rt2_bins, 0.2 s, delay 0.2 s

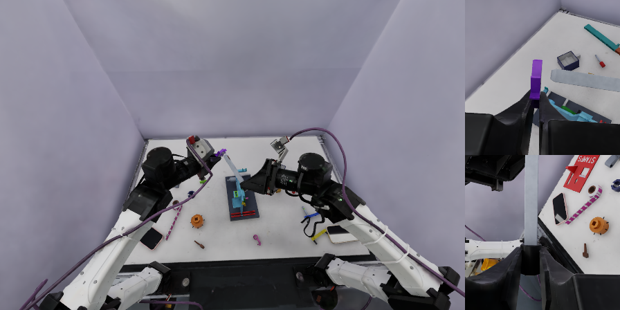R 217 -10 387, 39 90 -21, 48 -40 -78, 20. L 310 78 402, 60 -80 -9, -79 -57 -21, 7. Camera -55 41 878, 62 -2 -79, -4 -100 0

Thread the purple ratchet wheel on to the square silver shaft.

0 128 128 128 128 128 128 236 127 127 128 130 127 126 255
